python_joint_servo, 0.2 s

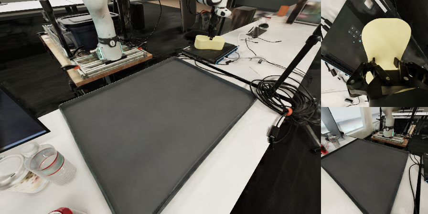R joints 54 55 13 -65 -11 120 22, 349 683 94, -3 1 -100, -72 70 3, 60. Camera 910 -357 469, -51 46 -72, 67 74 1
arm.servo_j([0.947, 0.966, 0.220, -1.133, -0.187, 2.093, 0.386])
arm.gripper.move(0.060)

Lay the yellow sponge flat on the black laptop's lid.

arm.servo_j([0.963, 0.971, 0.196, -1.129, -0.211, 2.102, 0.418])
arm.gripper.move(0.089)
